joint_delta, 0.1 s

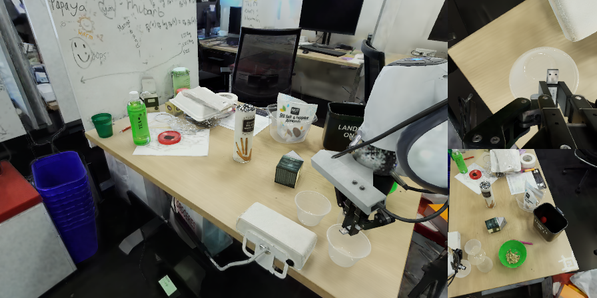R joints 28 11 -14 -159 14 167 109, 367 67 104, -1 -1 -100, 95 -32 -1, 16. Camera 258 521 527, 65 -55 -53, -63 -77 2

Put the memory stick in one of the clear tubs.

R471550550513560541475484
